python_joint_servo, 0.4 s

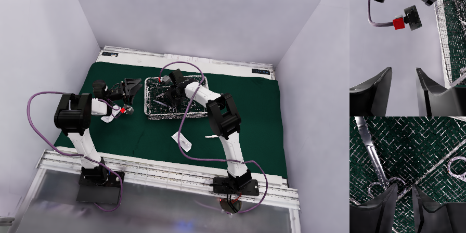R joints 34 130 101 -33 -9 -15, 421 -4 25, 29 38 -88, 78 -62 -1, 20. L joints 3 112 46 65 75 90, 435 171 167, 31 -95 -1, -2 0 -100, 33. Camera -159 -41 932, 48 3 -88, 6 -100 0
right.servo_j([0.591, 2.272, 1.754, -0.572, -0.155, -0.267])
right.gripper.move(0.020)
left.servo_j([0.057, 1.963, 0.806, 1.136, 1.308, 1.571])
left.gripper.move(0.033)

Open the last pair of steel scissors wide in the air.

right.servo_j([0.591, 2.274, 1.750, -0.566, -0.154, -0.265])
right.gripper.move(0.000)
left.gripper.move(0.034)
